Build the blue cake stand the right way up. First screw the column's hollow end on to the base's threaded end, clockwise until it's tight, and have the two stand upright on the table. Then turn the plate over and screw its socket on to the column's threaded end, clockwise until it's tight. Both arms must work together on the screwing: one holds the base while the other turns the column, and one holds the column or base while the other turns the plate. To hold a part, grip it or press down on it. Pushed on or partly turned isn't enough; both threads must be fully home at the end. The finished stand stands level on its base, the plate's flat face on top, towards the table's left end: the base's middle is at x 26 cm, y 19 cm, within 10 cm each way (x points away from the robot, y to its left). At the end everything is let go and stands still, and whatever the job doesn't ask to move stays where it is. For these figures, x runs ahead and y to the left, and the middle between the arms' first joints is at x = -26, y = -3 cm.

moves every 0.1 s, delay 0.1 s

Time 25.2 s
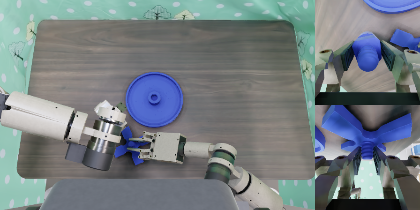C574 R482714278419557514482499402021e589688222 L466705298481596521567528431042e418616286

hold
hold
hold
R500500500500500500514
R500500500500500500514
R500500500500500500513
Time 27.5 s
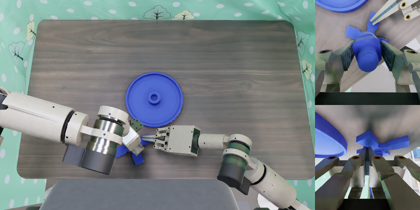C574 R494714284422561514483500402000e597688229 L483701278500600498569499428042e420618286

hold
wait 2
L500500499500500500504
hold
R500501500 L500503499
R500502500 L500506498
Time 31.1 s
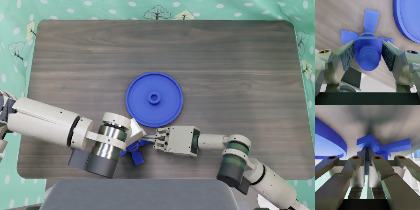C574 R494716284422561514482500402000e598688228 L483708278500600500583500556043e421623285

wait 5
L499500500500508500490
L499500499500516500490
L500500499499532500504
L500500500499546500500
L500501500500549500500
L500501500500549500500
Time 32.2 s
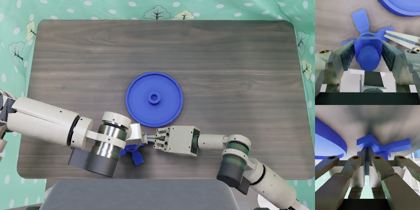C574 R494716284422561514482500402000e598688228 L483708278500600499600500502042e421623285

L500501500500549500500
L500500500500549500490
L500500500500548500490
L500501500500549500504
L500501500500549500500
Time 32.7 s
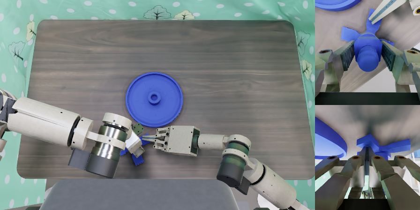C574 R494716284422560514482500402000e598688228 L483708278499600500559500419042e421622285

R501502499 L500501500500549500500
R501502499 L500501500500549500500
L500501500500549500500
L500502500500549500500
L500502500499549500490
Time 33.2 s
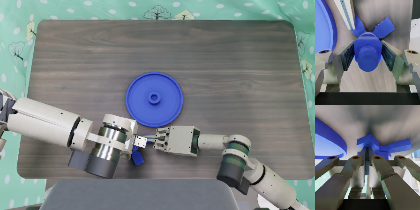C574 R494716284422560514482500402000e598688228 L483709278499600500468500405042e421622285

L500501500500549500490
L500500500500500500490
L500500500500500500490
L500500500500516500504
L500500500500505500500
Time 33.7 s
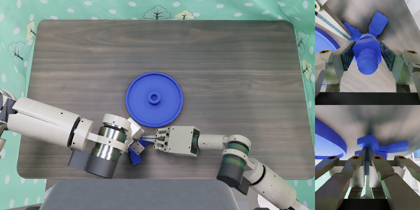C574 R494716284422561514482500402000e598688228 L483709278500600501430500429042e421621285

hold
hold
L500500500500500500514
L500500500500500500514
L500500500500500500511
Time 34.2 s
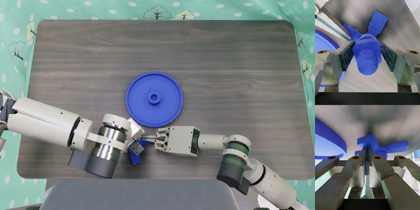C574 R494716284422561514482500402000e598688228 L483709278500600501428500430049e421621285

hold
hold
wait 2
R502498500 L500500500500492500500
R504495500 L500499500500484500500
R506489503494505500514 L500499500500470500500
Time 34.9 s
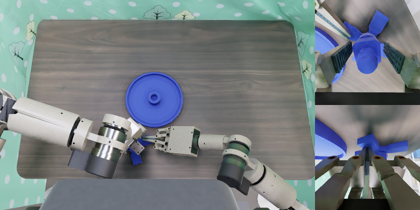C574 R494715283422561514483500402000e597688228 L483709278500600501435500424055e421621285

R508483506489509502509 L500499500500457500500
R506481514478517504516 L500498500500452500500
R503482521468524506507 L500498501500450499500
R500482525465527507514 L500498501500449499500
R500483526463528507510 L500498500500449500500
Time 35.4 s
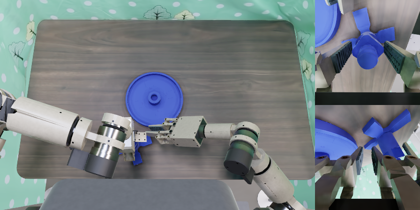C574 R498708290422562513456461420017e591687232 L483709278500600500515500401055e420622285

R500483525463528507514e486490521 L500498500500449500500
R501484525463528507509e491490523 L500498500500449500500
R504490523463528510513 L500498501500450500500
R505495519463529514509 L500498501500449500500
R508502515462529517512 L500498500500449500505
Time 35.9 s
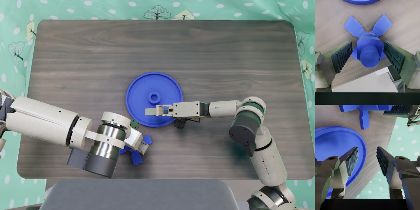C574 R499701303419557513442418497036e583683238 L483708279500600500592500460055e420622285

R509506513462529520508e506509483 L500498500500450500505
R510507513461527521512e511509484 L500493500500454500500
R512510512460524521508 L500489500500460499500
R511508513459522524512 L500476499500474500500
R510507513458520525508 L499464498499488501500
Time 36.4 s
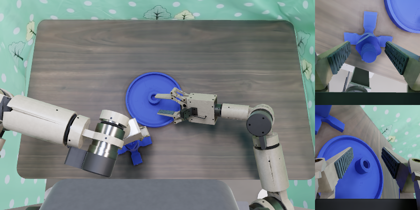C574 R504704311409535522493435576052e583686231 L483703278500600500591500542059e420620285

R510507512460517524508e510505496 L492466487495495503493
R509506511463514523505e514505498 L485471475491499505493
R508507507474508515500 L479478463487500508490
R505503505485504509500 L473485455484500510494
R502501503493502504500 L471487452483500510491
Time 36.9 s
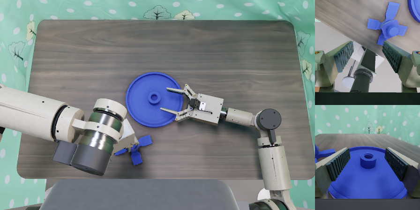C574 R509706316406515530530496595062e585688229 L474688265489598483586518547050e420614286

L471487452483500510494
Re513503499 L473488454483500510493
Re516503500 L474488456484500509500
R501502499 L481491468489500506500
R500500500 L488495480493500504500
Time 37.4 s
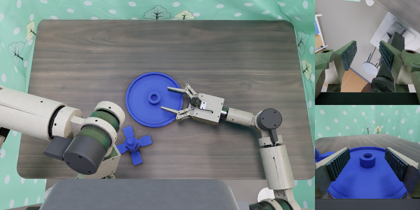C574 R509707316406515530531500595062e589688229 L459682241472585455580546538040e420617286

L495498491496500502500
Re509502499 L499499498
Re508501499
hold
hold
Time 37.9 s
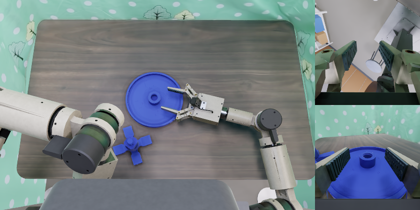C574 R509707316406514530531500595062e590688229 L457681237470582451579550535040e419619286

hold
R496502501
R492504502
R485508505
R479512508501501500500
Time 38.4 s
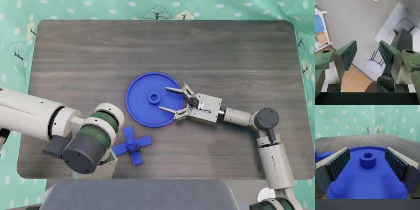C574 R506708317406515530531501595062e589688230 L457681237470582451579550535040e419619286

R480512507e500497511
R484511505e503497511
R492509502
R497504501
R500502501500500499460
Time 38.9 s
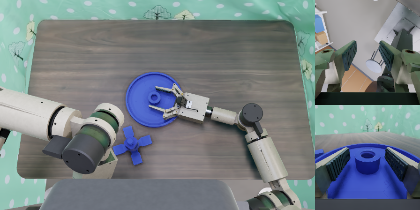C574 R499714320406514531531500595062e588686235 L457681237470582451579550535040e419619286

R500500501500500499460
R500500500500500500460
R500500500500500500460
R500500501500500500460
R500500500500500500460
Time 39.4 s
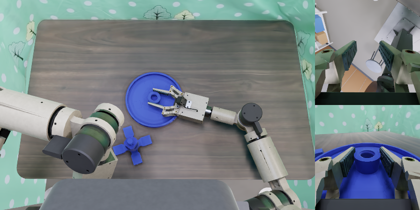C574 R498714320406515531531500595043e588686235 L457681237470582451579550535040e419619286

R500500500
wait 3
R501496500
R502491500
R503482498506499499490
R505475497511499498490
R506474496524497497490e513504494
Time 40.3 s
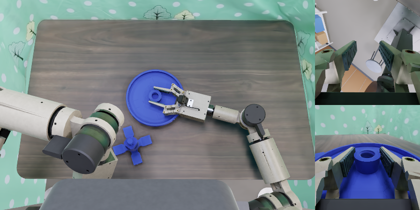C574 R500708320406514531531494595043e589687233 L457681237470582451579550535040e419619286

R506474496535496495490e515503497
R507475495541497493490
R507475495544497493490
R507476495543498493490
R507475495543499493490
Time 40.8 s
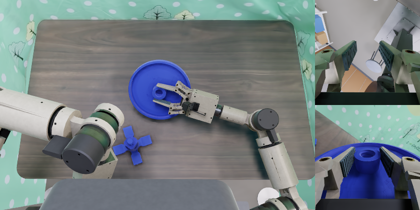C574 R503694317405502531520429567043e593688230 L457681237470582451579550535040e419619286

R500481488543499493490
R494488483544498492490
R487495476543497492490
R482500471543497491490
R480503469542497492490e498501490
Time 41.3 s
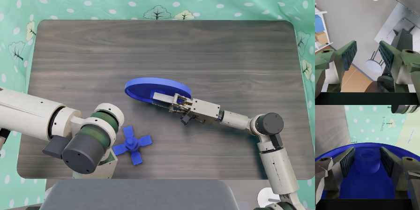C574 R500687308403493525505401490043e593689227 L457681237470582451579550535040e419619286

R479503468543497493490e499501492
R480504468543497494490
R480503468543497495490
R479502469544498496490
R479502469544498497490
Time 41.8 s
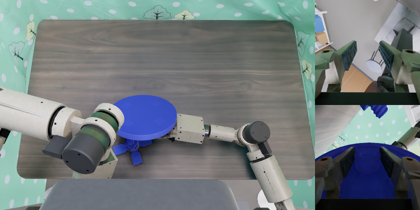C574 R489688291401490512496442419043e590689222 L457681237470582451579550535040e419619286

R482504472539499498490
R484506475535499499490e500500497
R489507483521499500490e505500502
R495509491510499500490
R498506497504500500490
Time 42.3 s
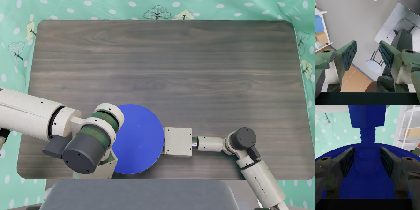C574 R481692279401488503497498400043e588689220 L457681237470582451579550535040e419618286

R499502500
hold
Re506501503
Re506501503
hold
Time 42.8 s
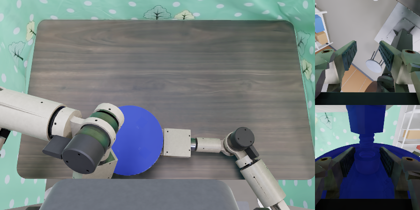C574 R480693279401488503497500400043e589689221 L457681237470582451579550535040e419618286

hold
hold
hold
hold
hold
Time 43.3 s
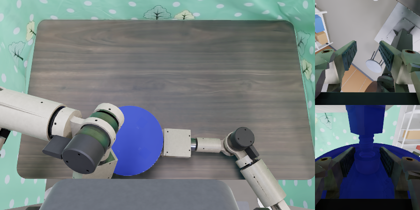C574 R480693278401488503497500400043e589689221 L457681237470582451579550535040e419618286

hold
R500500500
R501501501
R501503501
R500505501
R500508500e506500507
R500509500e507500507
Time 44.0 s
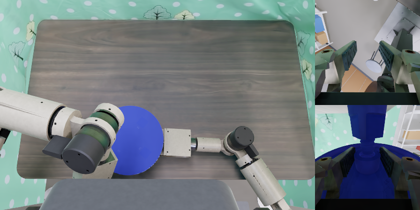C574 R481694279401487503497500400043e590689222 L457681237470582451579550535040e419618286

R500509500
R500505500
R500502500
hold
hold
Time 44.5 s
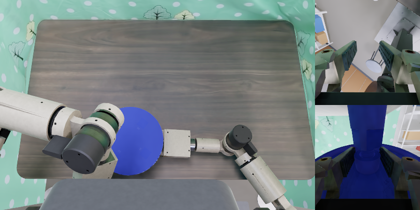C574 R481697279401488503497500400043e591689223 L457681237470582451579550535040e419618286

hold
R500500500500500500514
R500500500500500500514
R500500500500500500513
hold
hold
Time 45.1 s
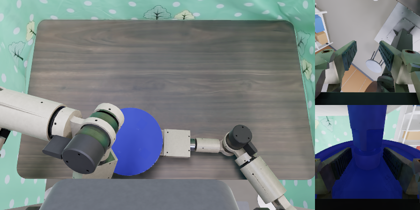C574 R481697279401488503497500400056e591689223 L457681237470582451579550535040e419618286

hold
hold
R500503500500500498500 L504503508503500499512
R500507500500500495500 L509505515506500497512
R501513499500500491500 L518508528510500494522
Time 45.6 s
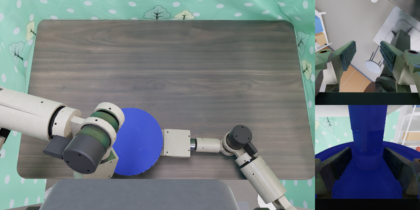C574 R481698279401490503497500400056e592689223 L459681239471584453580548537047e420618286

R501518499500500487500 L525511540514500492515
R501520499500500486500 L528512545516500491519
R500521499500499486500 L530513547516501490512
R500518500500499487500e510499508 L527512543515501491508
R501514500500500489500e508499507 L525511540515500492500
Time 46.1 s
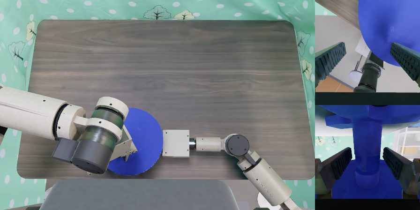C574 R481708279401514503497500400056e596689224 L473688262486597478586522546074e421613285

R501509499500500494500 L522511535513500492500
R500503499 L518510530511500493500
L513509521508500495500e498496501
L508509513506500497500e499497500
L503506508503500498500
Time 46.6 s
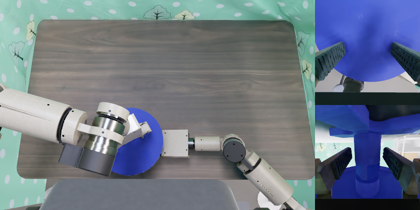C574 R481711279402522503497500400056e598689225 L483693277499600499588501548075e421612285

L501504501
R500500500500500499460
R500500500500500499460
R500500500500500500460
R500500500500500500460
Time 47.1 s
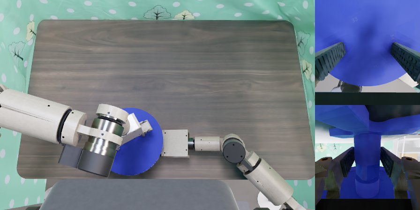C574 R481711279403522503497500400043e598689225 L484694278500600500588500548075e421613285

R500500501500500500460
R500500500500500500460
hold
hold
hold
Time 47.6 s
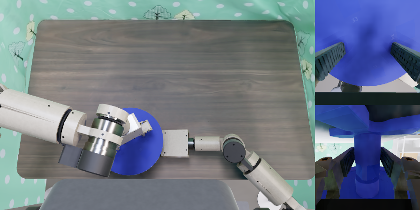C574 R481711279403522503497500400043e598689225 L484694278500600500588500548075e421613285

hold
R500498500 L499498501
R500495500 L499496501
R500495500 L500496501
R500497500 L500498500
L500499500501523500481
L500500500501547500481
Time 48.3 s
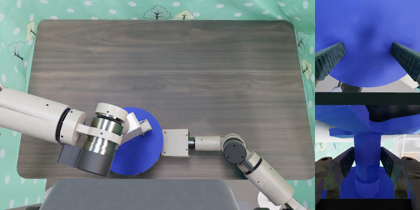C574 R481709279403522503497500400043e598689225 L484693279500600500591499541073e420612286

L500500500500552500485
R499498500 L500500500500552501492
L500500500500552500495
L500500500500552500500
R500499500 L500500500500552500500
